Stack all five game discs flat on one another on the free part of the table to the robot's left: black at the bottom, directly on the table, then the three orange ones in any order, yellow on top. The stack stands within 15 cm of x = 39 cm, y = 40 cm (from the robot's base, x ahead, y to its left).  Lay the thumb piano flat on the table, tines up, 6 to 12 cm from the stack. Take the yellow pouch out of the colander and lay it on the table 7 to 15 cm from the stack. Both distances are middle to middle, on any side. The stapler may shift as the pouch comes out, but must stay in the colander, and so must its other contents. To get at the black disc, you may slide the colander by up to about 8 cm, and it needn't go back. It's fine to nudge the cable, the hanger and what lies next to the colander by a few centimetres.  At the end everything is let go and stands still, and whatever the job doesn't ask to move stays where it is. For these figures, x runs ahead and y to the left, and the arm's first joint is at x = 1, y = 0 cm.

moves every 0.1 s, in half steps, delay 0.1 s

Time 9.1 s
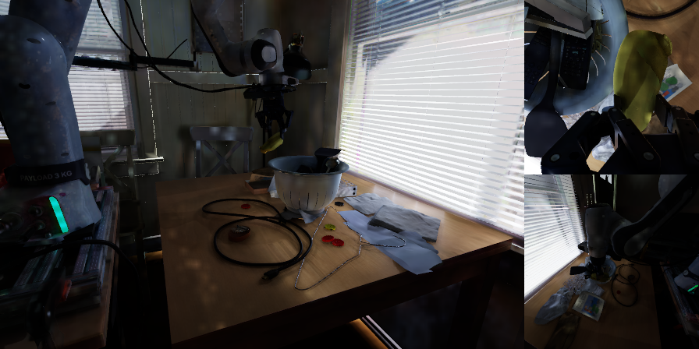C516 R511536502508600504412505548044e437418417

R328550549480568533490
R344578555480566533490
R358598562481566534490
R372616569481564534490
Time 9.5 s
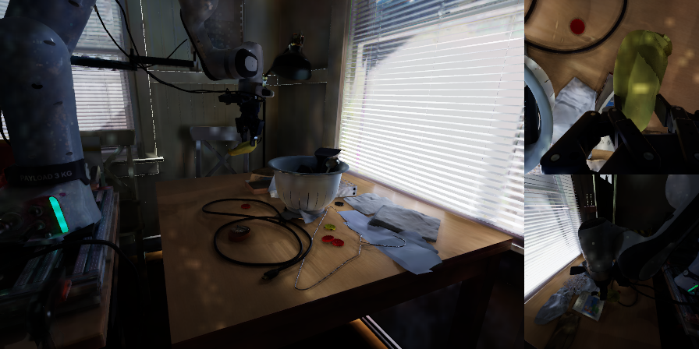C516 R482547512492600494435499576044e435423427

R382624572481564534490
R393622569482558530490
R403616566484554528490
R422598554486540522490
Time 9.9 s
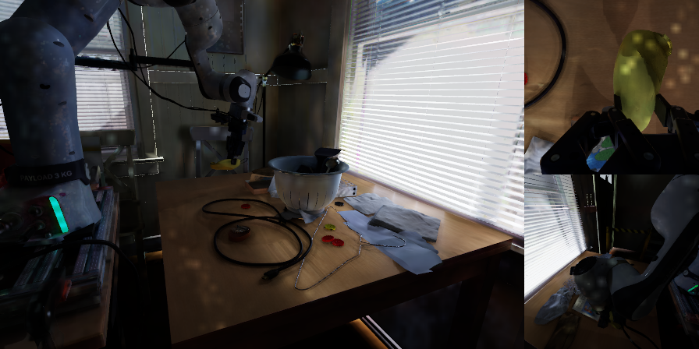C516 R467566521478597492458498591044e438434436

R439584545490528518490
R456572536492518512490
R465564531496512507490
R475548523498508506490
